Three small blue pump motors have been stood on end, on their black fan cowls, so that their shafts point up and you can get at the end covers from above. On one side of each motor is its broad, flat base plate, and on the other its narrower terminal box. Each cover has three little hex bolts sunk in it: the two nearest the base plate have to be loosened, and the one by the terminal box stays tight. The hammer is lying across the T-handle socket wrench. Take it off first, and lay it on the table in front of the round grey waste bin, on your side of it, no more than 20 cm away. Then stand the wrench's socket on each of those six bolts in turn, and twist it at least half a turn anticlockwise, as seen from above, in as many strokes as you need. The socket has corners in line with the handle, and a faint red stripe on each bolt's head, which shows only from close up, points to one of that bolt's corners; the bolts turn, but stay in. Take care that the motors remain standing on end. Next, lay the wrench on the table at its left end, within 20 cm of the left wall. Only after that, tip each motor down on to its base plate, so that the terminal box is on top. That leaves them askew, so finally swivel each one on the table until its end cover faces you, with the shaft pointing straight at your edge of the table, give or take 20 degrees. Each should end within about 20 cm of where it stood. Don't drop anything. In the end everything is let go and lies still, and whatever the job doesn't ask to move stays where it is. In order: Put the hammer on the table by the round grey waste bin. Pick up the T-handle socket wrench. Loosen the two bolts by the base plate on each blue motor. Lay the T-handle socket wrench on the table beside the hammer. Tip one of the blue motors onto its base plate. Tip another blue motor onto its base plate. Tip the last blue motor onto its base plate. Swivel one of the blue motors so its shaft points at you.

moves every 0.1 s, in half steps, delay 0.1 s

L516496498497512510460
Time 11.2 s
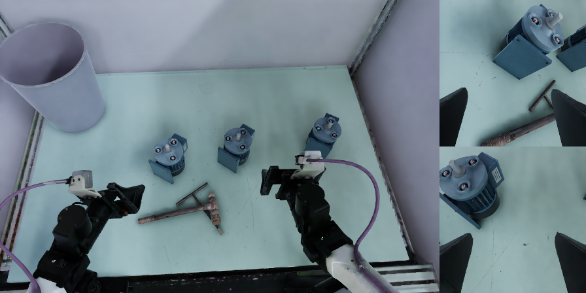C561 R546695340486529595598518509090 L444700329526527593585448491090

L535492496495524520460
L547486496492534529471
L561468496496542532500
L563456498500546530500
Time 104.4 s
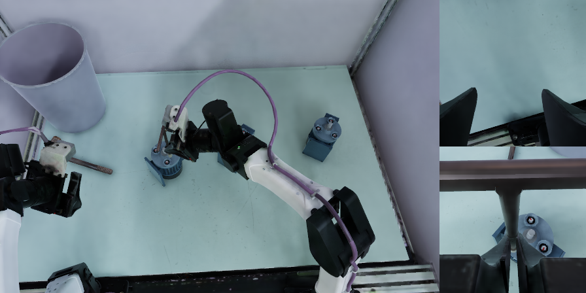C561 R469681348407534516516496599007 L410689317514587547596500471070

R522480469492510497494
R520468470496508497494
R520460472498508500494
R520464470496506497494
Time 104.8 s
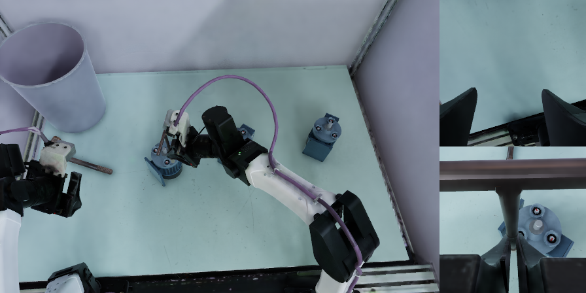C561 R471682345409537519520499598007 L410689317514587547596500471070

R523472467494506497494
R520476472494504497494
R517478476
R514478482
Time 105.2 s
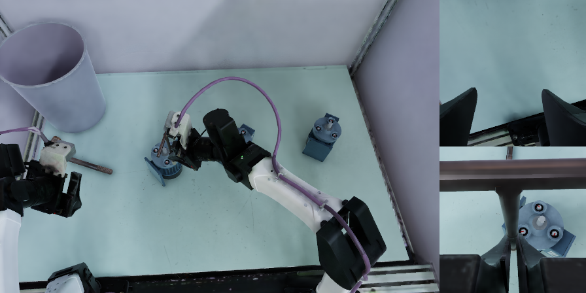C561 R472682343410538521523500597007 L410689317514587547596500471070

R513476481
R513476481
R511476481
R510476483
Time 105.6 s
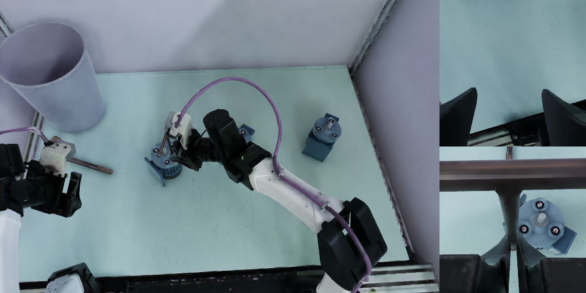C561 R473681343411539522524501597007 L410689317514587547596500471070

R506482489
R503494492
R499506496
R498510498
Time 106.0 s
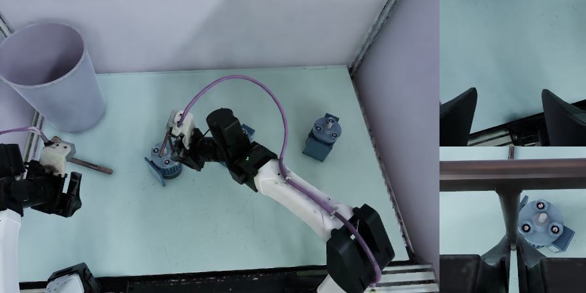C561 R474678341410538522524500597007 L410689317514587547596500471070

R496508499
R498506502
R498506502
R498506502
R498506502
R498506502
R498506502
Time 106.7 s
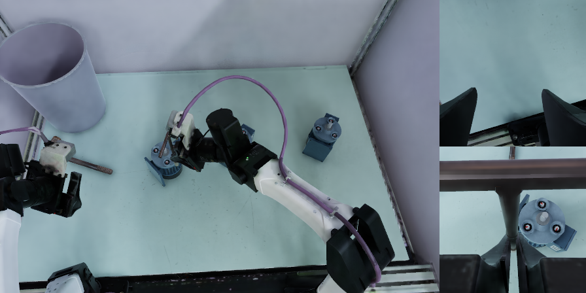C561 R474678341410539521523501597007 L410689317514587547596500471070

R498506502
R498506502
R497506504
R497504504
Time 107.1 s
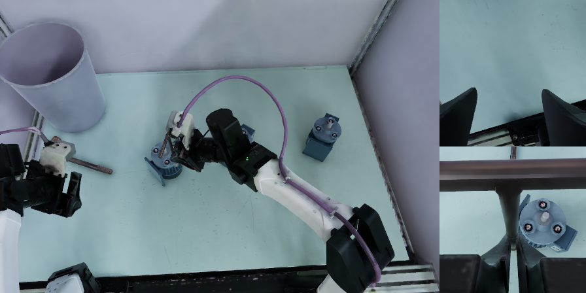C561 R474678341410539521523501597007 L410689317514587547596500471070

R500502502
hold
R500494502
R500494502
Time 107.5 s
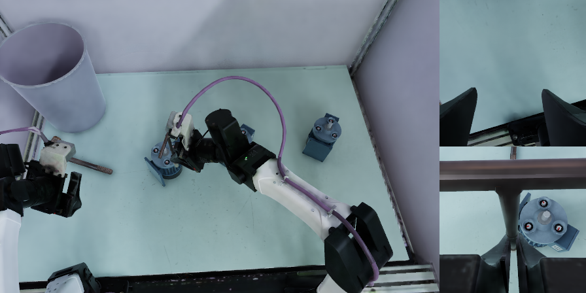C561 R474679341410539521523502597007 L410689317514587547596500471070

R496488516502514500494
R492484529502526500494
R490478543502540500494
R487470555504546501494
R480468564506554503494
R473464571508560503494
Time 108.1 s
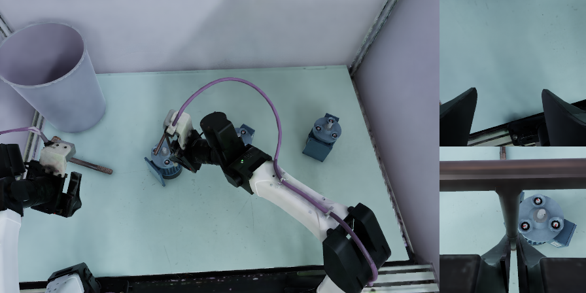C561 R472680344416542533538503593007 L410689317514587547596500471070

R468466572508564503494
R466470572508566503494
R470472573508568503494
R476474572508568501494
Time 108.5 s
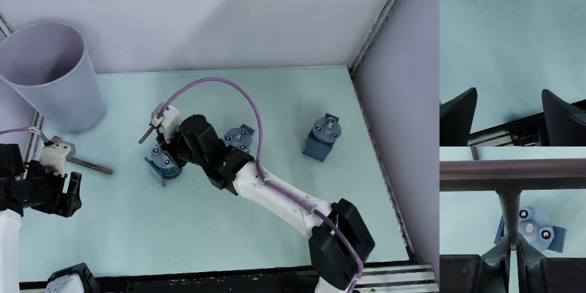C561 R465681350426543552558502581007 L410689317514587547596500471070

R481474570508570503494
R483472568508570503494
R480464564511568509494
R478456560514566516494
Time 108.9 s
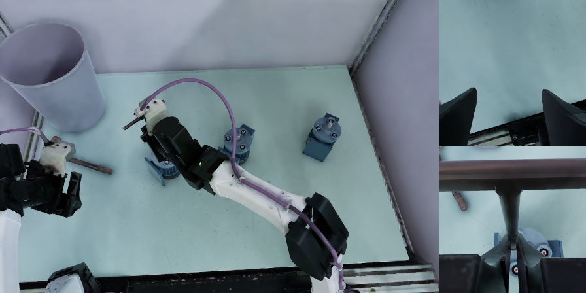C561 R458680358442541571577501563007 L410689317514587547596500471070

R491470541516558518494
R501484524514552520494
R517504512510542513494
R521516507509532509494
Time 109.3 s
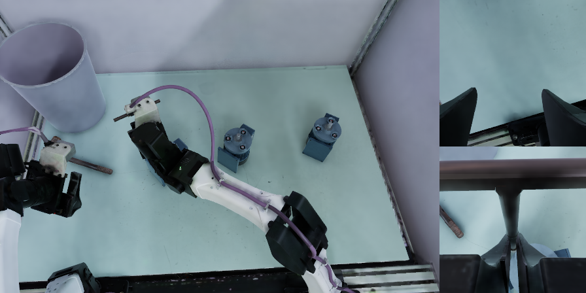C561 R454680361454534582588504547007 L410689317514587547596500471070

R528532506506526503494
R526534505503520496494
R519518509503516496494
R513510508504514499494
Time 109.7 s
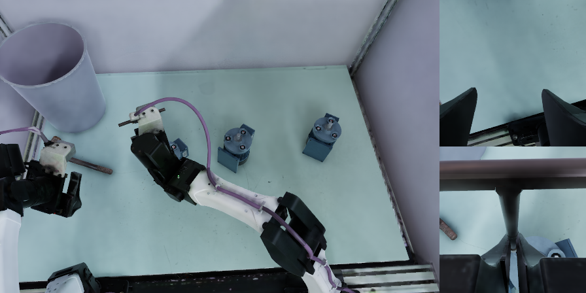C561 R456686360460536584591503542007 L410689317514587547596500471070

R513510508503512496494
R513514506503512496494
R513518506501510494494
R513522506501510494494
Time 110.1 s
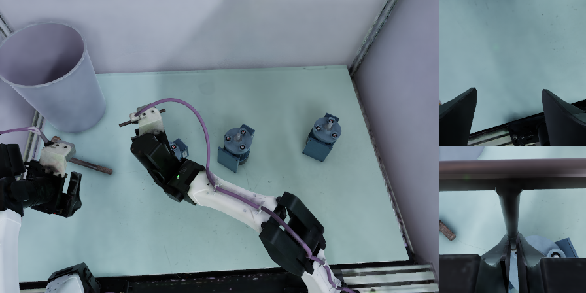C561 R456687360460536584591503541007 L410689317514587547596500471070

R513524506501510492494
R513522506501510492494
R514516504501510494494
R514510504503510494494
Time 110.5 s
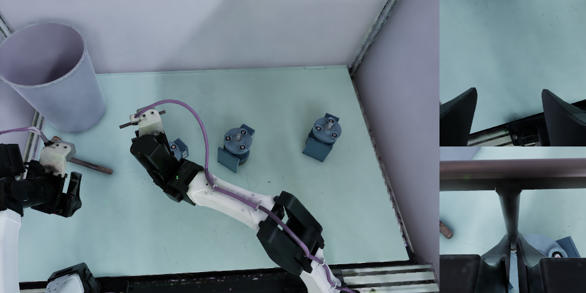C561 R456690360461537584591502541007 L410689317514587547596500471070

R516506504503510496494
R516506504503510496494
R516506504503510496494
R511502506503510496494
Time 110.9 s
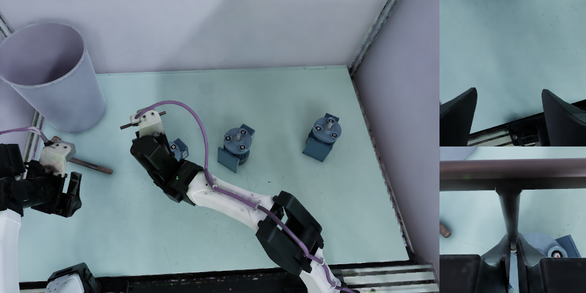C561 R457691360462538585592501540007 L410689317514587547596500471070

R508498503502508498494
R504500503
hold
hold
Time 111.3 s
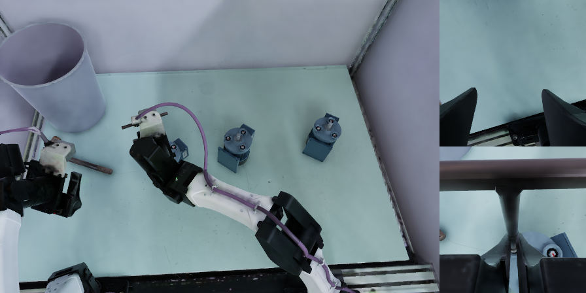C561 R458690361466537586593500537007 L410689317514587547596500471070

hold
hold
R498496500
R500494500
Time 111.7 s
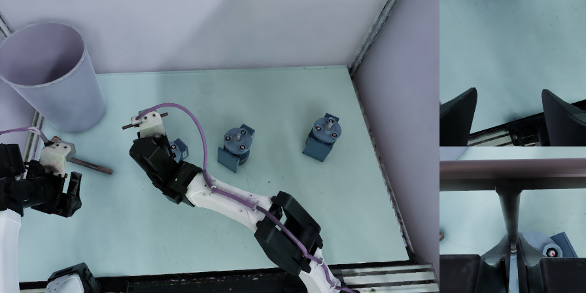C561 R458691361466537586593500537007 L410689317514587547596500471070

R498494500
R498498502
R498502502
R498506502500498498494
R498510502
R498512502
R498514502498498498494
R498516502
R498518502
R498522502497498496493
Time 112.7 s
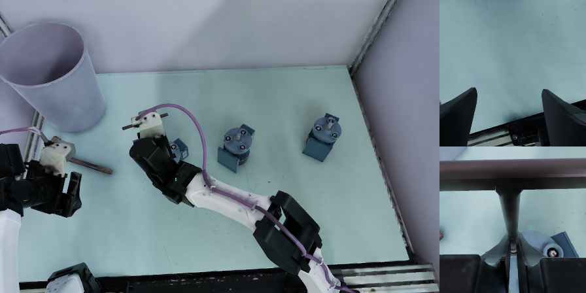C561 R458692361466537586593499537007 L410689317514587547596500471070

R498526500497498496493
R498528500497498494494
R498530500497498494494
R498530500495498493494
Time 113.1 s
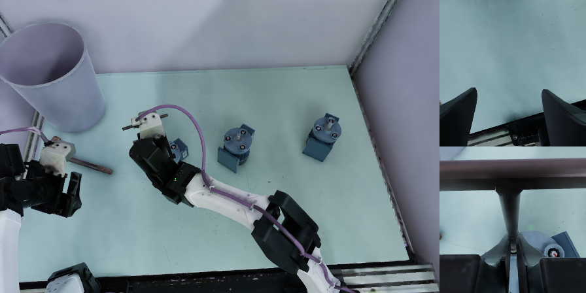C561 R458693361467538587593499536007 L410689317514587547596500471070

R498534500495498493494
R500500500500500500494
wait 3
R504522497495498493494
R509544491491498489494
R504508497497490494494
R502470502502480500494
R500470502504468501494
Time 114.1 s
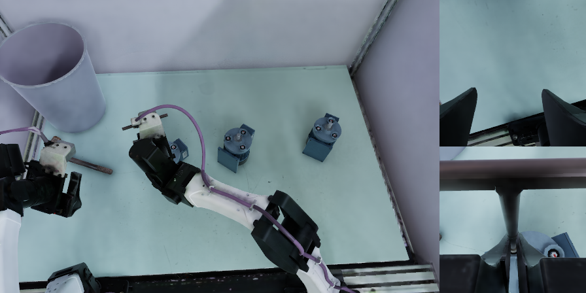C561 R458693361467537586593498537007 L410689317514587547596500471070

R496472497504458501494
R497472496504448503494
R499474494504442503494
R499468492507440505494
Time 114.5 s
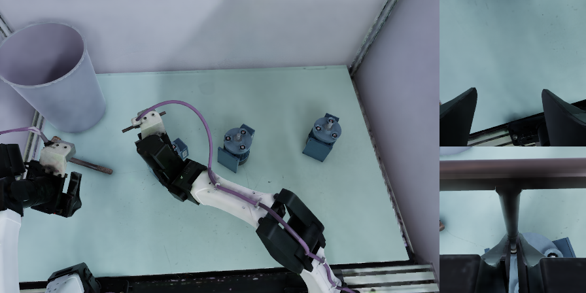C561 R457693361452539579585498553007 L410689317514587547596500471070

R499462490509438505494
R498456488511438508494
R498450488513438508494
R497472490508440503494
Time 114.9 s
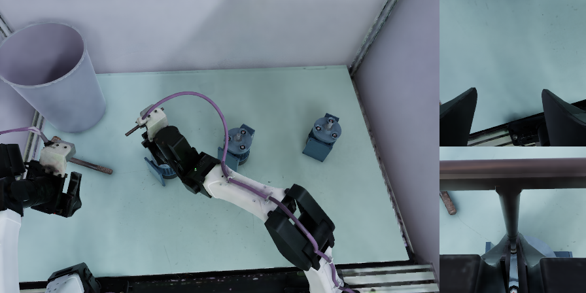C561 R457693360433538564569500573007 L410689317514587547596500471070

R495494491504440501494
R497496490504438501494
R500496488504438501494
R504496488502438500494
